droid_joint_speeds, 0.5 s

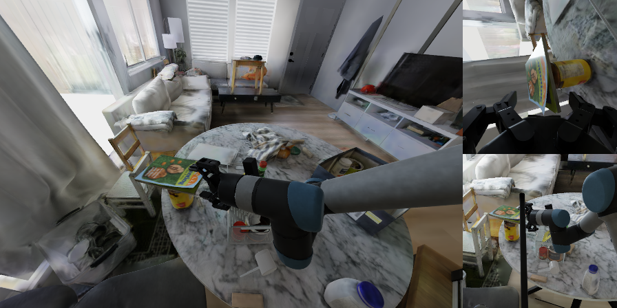R joints -170 -51 109 -214 -80 90, 699 299 190, 86 32 -39, -39 -6 -92, 85. Camera 436 405 517, 59 -50 -63, -61 -79 5

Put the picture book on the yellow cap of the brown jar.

[-0.02, -0.18, 0.11, 0.07, 0.02, -0.01, 0.00]
